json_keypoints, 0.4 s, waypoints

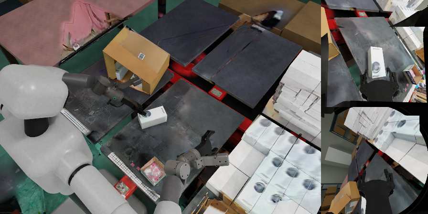R 486 -395 207, 92 -7 -38, -34 -60 -73, 72. L 449 5 93, 44 -58 -68, -43 -80 41, 72. Camera -46 -560 1176, 43 38 -82, 67 -75 0
{"right": {"points": [374.9, -386.1, 252.1, 501.4, -367.3, 240.0, 469.8, -422.0, 173.3]}, "left": {"points": [396.7, 75.0, 174.5, 429.7, -32.0, 111.5, 469.1, 41.7, 73.8]}}

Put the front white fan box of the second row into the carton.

{"right": {"points": [375.1, -386.1, 252.3, 501.7, -367.1, 240.5, 469.9, -422.1, 173.4]}, "left": {"points": [366.4, 28.5, 174.4, 416.6, -56.4, 91.9, 460.5, 24.8, 86.8]}}
